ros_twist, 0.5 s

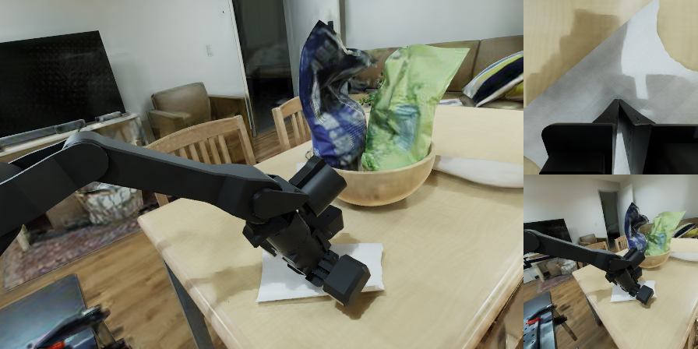R 538 -101 16, 45 1 -89, 0 -100 -2, 0. Camera 253 -375 409, 52 74 -42, 76 -63 -16

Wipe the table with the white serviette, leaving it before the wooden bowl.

twist: {linear: {x: -0.005, y: -0.049, z: -0.001}, angular: {x: 0.00, y: 0.00, z: 0.00}}
gripper: {position: 0.000}
